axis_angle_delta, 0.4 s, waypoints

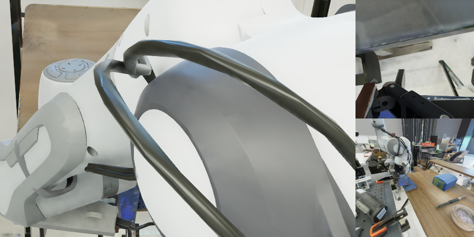R 363 238 7, -38 0 -92, 14 99 -5, 90. Camera 151 217 859, 45 -17 -87, -6 -98 17

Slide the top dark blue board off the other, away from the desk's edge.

position: 1.0 -0.2 0.0; rotation: 0.00 -0.98 0.17 2.5
